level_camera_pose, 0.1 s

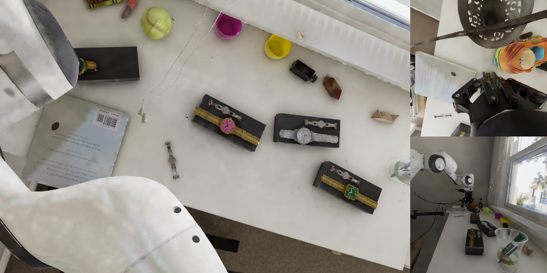R -169 671 176, 2 100 -2, -9 2 100, 25. Camera 709, 21 98 7, 98 -21 0
R458668294502600498491502600025

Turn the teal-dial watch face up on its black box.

R458669294501600499490501600025
